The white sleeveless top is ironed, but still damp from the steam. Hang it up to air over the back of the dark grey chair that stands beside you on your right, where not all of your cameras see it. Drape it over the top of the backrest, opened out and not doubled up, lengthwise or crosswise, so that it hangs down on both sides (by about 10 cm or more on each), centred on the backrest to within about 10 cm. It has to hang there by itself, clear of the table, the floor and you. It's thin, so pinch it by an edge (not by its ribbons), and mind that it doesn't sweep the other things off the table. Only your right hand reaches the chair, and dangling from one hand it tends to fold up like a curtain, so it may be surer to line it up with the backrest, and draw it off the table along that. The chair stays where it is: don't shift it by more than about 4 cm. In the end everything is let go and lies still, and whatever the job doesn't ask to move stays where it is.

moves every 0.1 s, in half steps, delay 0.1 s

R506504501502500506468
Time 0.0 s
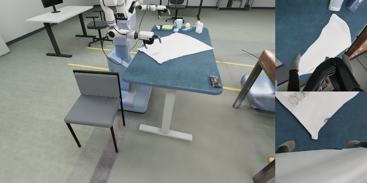C540 R527609516553577535585453475104e451535520 L575607717528574438588455486100e506535751

R514506503503500512468
R525510505505502523490
R533514507508502531500
R548518512513504539500
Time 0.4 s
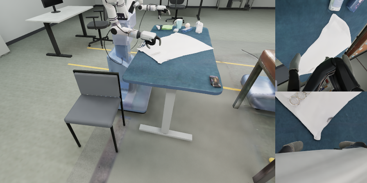C540 R531611516544582537589465472072e455529519 L575607717528574438588455486100e506535751

R559524514513506546500
R573528524514512541500
R579532530514518534500
R580536536516522528500
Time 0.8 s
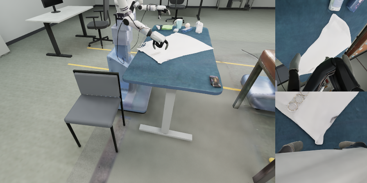C540 R545618519519589542592498462072e475517523 L575607717528574438588455486100e506535751

R583538540515526526500
R579542542512526523500
R579542545510524520500
R573544543503522515500
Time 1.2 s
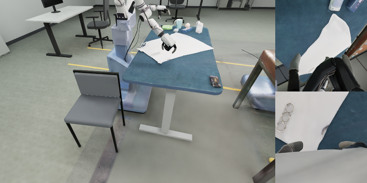C540 R561626526512588546582517446072e497518533 L575607717528574438588455486100e506535751

R572544549499520510500
R565546556492524498500
R564544559485530488500
R547546555482526488500
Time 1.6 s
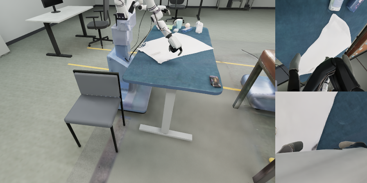C540 R576635536521590538571513431072e514528550 L575607717528574438588455486100e506535751

R541542545482522488500
R528540529487516491500
R520536520492512495500
R511528510496508498500
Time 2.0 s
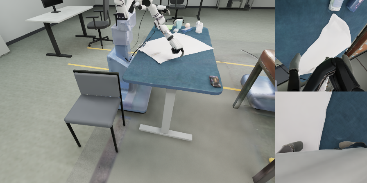C540 R582642542530591527563502422072e519542563 L575607717528574438588455486100e506535751

R508522509499504498500
R505516504
R501514502
R500510500500502500500
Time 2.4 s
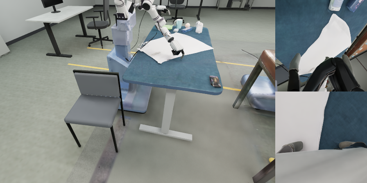C540 R584646543532591525561500420072e519549568 L575607717528574438588455486100e506535751

R499506503
R499504503
hold
hold
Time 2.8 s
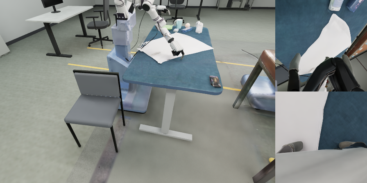C540 R584647543532592524560500420072e519550569 L575607717528574438588455486100e506535751

hold
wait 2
R499508503500500500460
R499514503500500500460
R496518500500500500460
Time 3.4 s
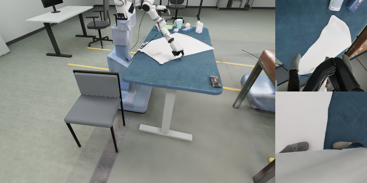C540 R584648544532591524560500420031e518551570 L575607717528574438588455486100e506535751

R498514497500500500470
R496514500501500502491
R499510498500500500495
R497508499500500500495
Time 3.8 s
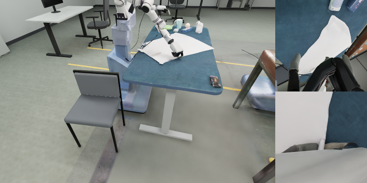C540 R584650544533591524560499420008e518553570 L575607717528574438588455486100e506535751

R496508500501500502495
R494506502
R494506502
R494502502
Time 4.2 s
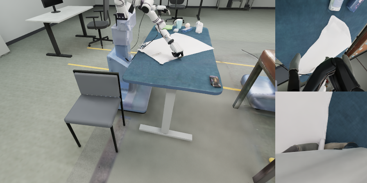C540 R584650543533591524560499420008e517554570 L575607717528574438588455486100e506535751

R494500502
R497500502
hold
hold
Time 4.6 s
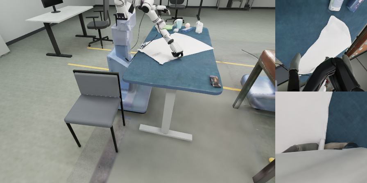C540 R584650543533591524560500420008e518553570 L575607717528574438588455486100e506535751

hold
R493498493500502500495
R487498484500506500495
R477494467500512500495
R466492455500518500495
R446490449498528501495
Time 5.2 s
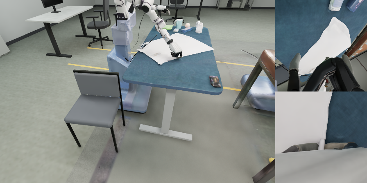C540 R579649539534591523554501416008e517552567 L575607717528574438588455486100e506535751

R435486451497534499495
R424482459499538498495
R414482463499538498495
R407484474497540499495
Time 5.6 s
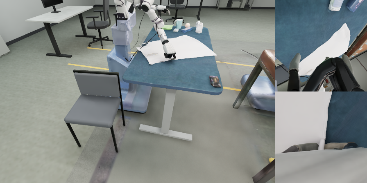C540 R563647532539591514531501405008e517550563 L575607717528574438588455486100e506535751

R404486481496540500495
R405486490498538501495
R405488490498538501495
R406488494497538499495
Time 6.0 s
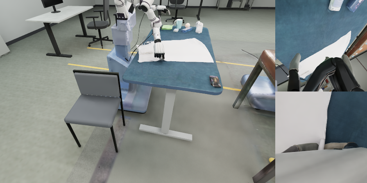C540 R543646530540592502502501400008e515550559 L575607717528574438588455486100e506535751

R405490500497538499495
R405490500498536501495
R405492500498536501495
R406492501497536499495
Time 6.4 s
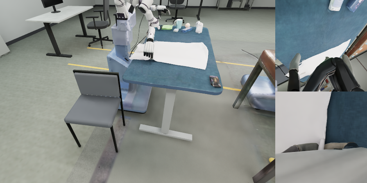C540 R525645531540592492479501402008e513551555 L575607717528574438588455486100e506535751

R405494504498536501495
R402494503498538501495
R404494502497538499495
R405494504498538501495
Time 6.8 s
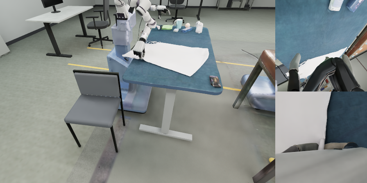C540 R504645533536591482453501412008e508555549 L575607717528574438588455486100e506535751

R405494504498538501495
R414496503498534501495
R424496504498530501495
R446496501498522501495e483496480
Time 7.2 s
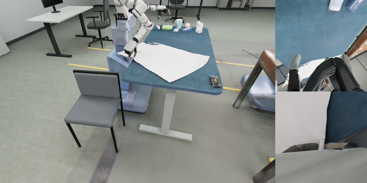C540 R485645536530592473432501427008e501557543 L575607717528574438588455486100e506535751

R461496499498516501495e491492487
R484496494497506499495
R495496492
R502498492
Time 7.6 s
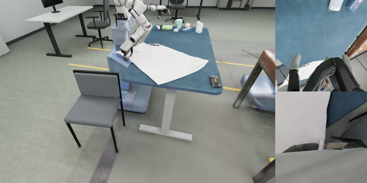C540 R478644537526592471425500434008e498557540 L575607717528574438588455486100e506535751

R503498491
R503498491
R503498491
R503498493
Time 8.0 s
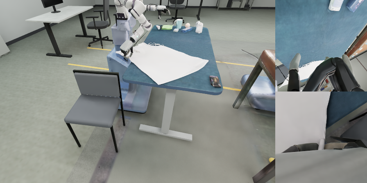C540 R479644536526592471425500434008e498557540 L575607717528574438588455486100e506535751

R501498494
hold
hold
hold
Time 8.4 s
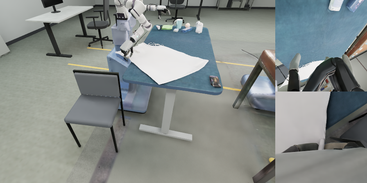C540 R479644536527592470425500433008e498557540 L575607717528574438588455486100e506535751

hold
R486500504500506500495
R472500508500512500495
R447500517502520499495
R434500523502524499495
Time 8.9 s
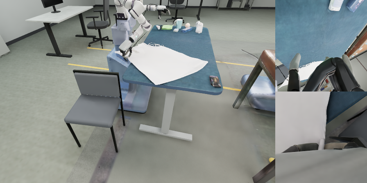C540 R475644536525591467421500438008e496557539 L575607717528574438588455486100e506535751

R415500531503530501495
R408502535503536501495
R402500537504538502495
R405500537503538501495
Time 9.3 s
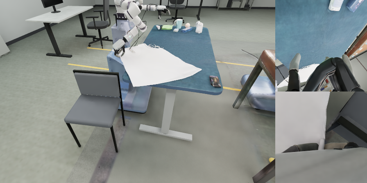C540 R455644543516591462408500461008e484559532 L575607717528574438588455486100e506535751

R409500540501540502495
R410500541501540502495
R419500540502542499495
R424500542502542499495e415492483
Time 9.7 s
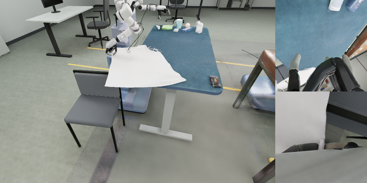C540 R439644549506591460401500485008e472558528 L575607717528574438588455486100e506535751

R423500543500540500495e411492488
R419500548500538500495
R411500539500524500495
R404502528500512500495
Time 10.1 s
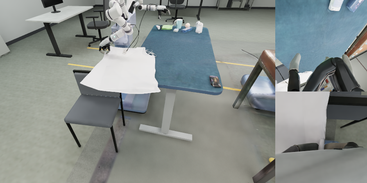C540 R420644558495591459401500513008e453556526 L575607717528574438588455486100e506535751

R400506522
R400510519
R400516519
R402520518
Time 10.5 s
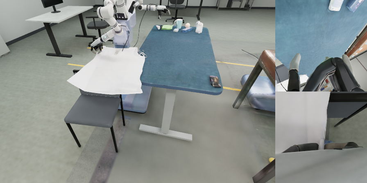C540 R400647562494591459401501515008e439555529 L575607717528574438588455486100e506535751

R403526520
R406532520
R415536519
R423540517
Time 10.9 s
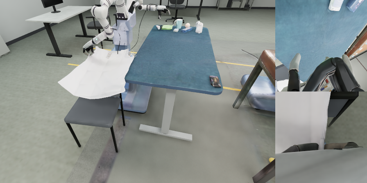C540 R380653565494591459401500515008e428556535 L575607717528574438588455486100e506535751

R432538516e461516539
R436534515e464516540
R440530515
R447530513
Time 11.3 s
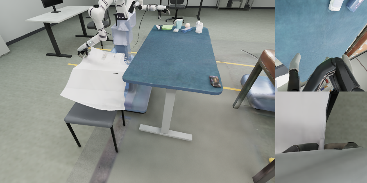C540 R367660566494591459401500515008e421559542 L575607717528574438588455486100e506535751

R452524514
R459522517
R463520512
R467518512
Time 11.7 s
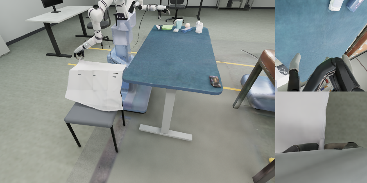C540 R357664568494591459401500515008e418562547 L575607717528574438588455486100e506535751

R474516512
R477514512
R483510511
R489508509
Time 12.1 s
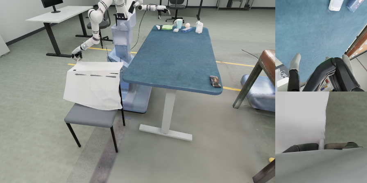C540 R352667568494591459401500515008e417564551 L575607717528574438588455486100e506535751

R495506508
R500502507
R502502506
R502502506
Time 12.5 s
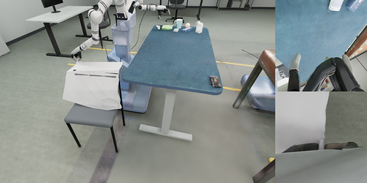C540 R351667569494591459401500515008e417564552 L575607717528574438588455486100e506535751

R502502506
R502502506
R503502505
hold
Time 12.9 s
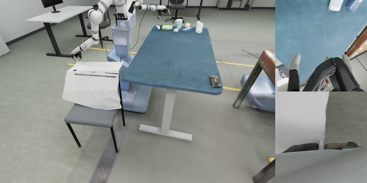C540 R351667569494591459401500515008e417564552 L575607717528574438588455486100e506535751

hold
hold
hold
hold
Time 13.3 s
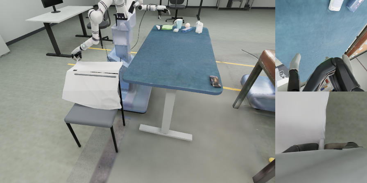C540 R351667570494591459401500515008e417564552 L575607717528574438588455486100e506535751

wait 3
R500500500500500500540
R500500500500500500540
R499500498500500500540
R499498498500500500522
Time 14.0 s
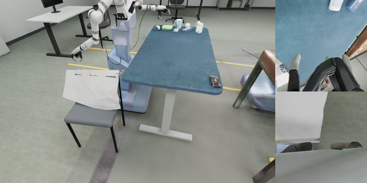C540 R352667570494591460401500515046e417564552 L575607717528574438588455486100e506535751

R499498498500500500510
hold
hold
hold
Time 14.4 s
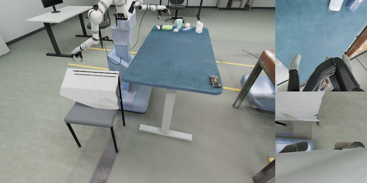C540 R352667570494591460401500515053e417564552 L575607717528574438588455486100e506535751

hold
hold
R497488499
R497476499
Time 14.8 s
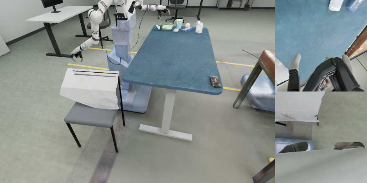C540 R352667570494591460401500515053e417563551 L575607717528574438588455486100e506535751

R491454501
R491438504
R485416503
R487406501
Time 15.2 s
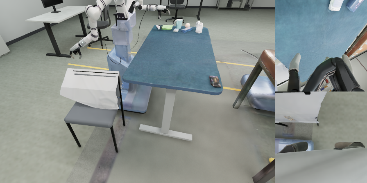C540 R350655570494591460401501516053e414553547 L575607717528574438588455486100e506535751

R485412503
R489424502
R492446503
R493462500
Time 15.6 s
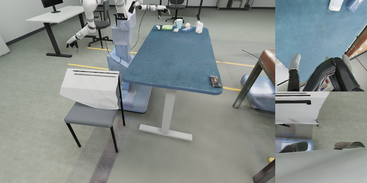C540 R348639570494591460401500515053e411541544 L575607717528574438588455486100e506535751

R498482501
R498494501
hold
hold
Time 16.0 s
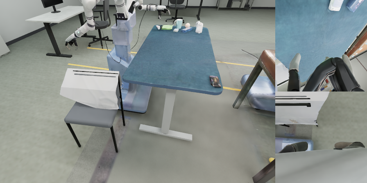C540 R348637570494591460401500515053e410537543 L575607717528574438588455486100e506535751

hold
hold
hold
hold
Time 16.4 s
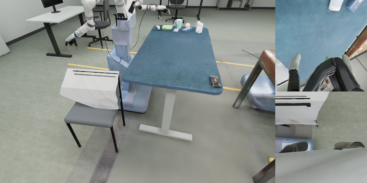C540 R348637570494591460401500515053e410537543 L575607717528574438588455486100e506535751

hold
hold
hold
hold
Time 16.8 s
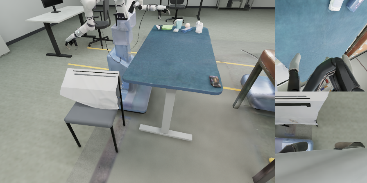C540 R348637570494591460401500515053e410537543 L575607717528574438588455486100e506535751

hold
hold
hold
hold
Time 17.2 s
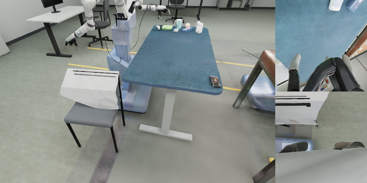C540 R348637570494591460401500515053e410537543 L575607717528574438588455486100e506535751

done
